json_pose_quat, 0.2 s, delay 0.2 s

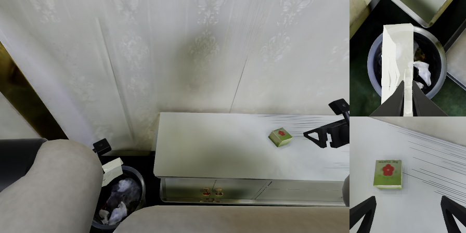R 465 -449 559, 67 24 -70, 35 -94 1, 79. L 346 318 472, 26 -33 -91, -79 -62 0, 8. Base. Camera 67 58 1044, 70 0 -72, 1 -100 0
{"right": {"position": [0.465, -0.449, 0.559], "rotation": [0.065, -0.908, -0.163, -0.380], "gripper": 0.079}, "left": {"position": [0.346, 0.318, 0.472], "rotation": [0.093, 0.878, -0.428, 0.193], "gripper": 0.008}, "base": [0.000, 0.000, 0.000]}

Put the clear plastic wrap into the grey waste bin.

{"right": {"rotation": [0.064, -0.908, -0.163, -0.380], "gripper": 0.080}, "left": {"position": [0.347, 0.318, 0.429], "rotation": [0.091, 0.893, -0.396, 0.194], "gripper": 0.000}}
